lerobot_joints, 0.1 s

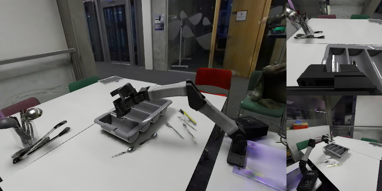R joints 21 141 130 -23 15 10, 620 201 158, 84 4 -55, 5 -100 0, 7. Camera 14 753 646, 55 -73 -41, -81 -58 -5
{"j1.pos": 21.2, "j2.pos": 141.0, "j3.pos": 130.1, "j4.pos": -23.5, "j5.pos": 15.2, "j6.pos": 10.3, "grip.pos": 10}

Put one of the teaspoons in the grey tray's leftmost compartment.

{"j1.pos": 19.7, "j2.pos": 151.4, "j3.pos": 145.5, "j4.pos": -31.6, "j5.pos": 16.1, "j6.pos": 11.4, "grip.pos": 0}
